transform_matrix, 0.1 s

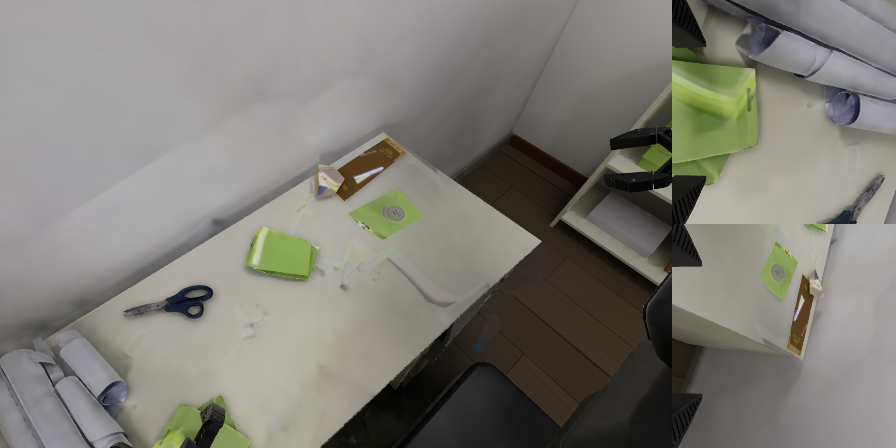R 267 -457 219, 76 28 -58, 36 -93 2, 108. L 408 486 46, 47 8 -88, 35 -93 11, 108. Camera 210 320 775, 44 -37 -82, -65 -76 0
right matrix: 0.535 0.362 0.763 0.267 0.227 -0.932 0.283 -0.457 0.814 0.022 -0.581 0.219; gripper: 0.108
left matrix: 0.805 0.355 0.475 0.408 0.363 -0.928 0.077 0.486 0.468 0.110 -0.877 0.046; gripper: 0.108

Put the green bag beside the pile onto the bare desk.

left matrix: 0.805 0.356 0.475 0.409 0.365 -0.928 0.078 0.485 0.468 0.111 -0.877 0.034
